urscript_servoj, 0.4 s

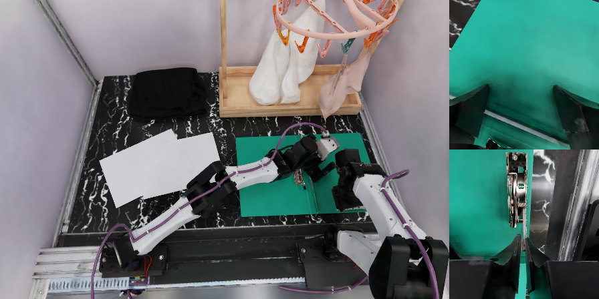R joints -6 62 32 -60 24 81, 131 -358 55, -3 -41 -91, -100 -3 4, 7. L joints -63 158 128 3 5 2, 308 -332 21, 32 -83 -45, -93 -37 1, 91. Camera -104 20 899, 48 -1 -88, -4 -100 -1
servoj([-0.1114, 1.0756, 0.5645, -1.0509, 0.4185, 1.4197]) # right
rq_move(236) # right
servoj([-1.1069, 2.7544, 2.2294, 0.0586, 0.0833, 0.0275]) # left
rq_move(2) # left

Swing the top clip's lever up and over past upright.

servoj([-0.1106, 1.1115, 0.5223, -0.9509, 0.3431, 1.4413]) # right
rq_move(247) # right
servoj([-1.0948, 2.7824, 2.2479, 0.0544, 0.0812, 0.0329]) # left
rq_move(0) # left
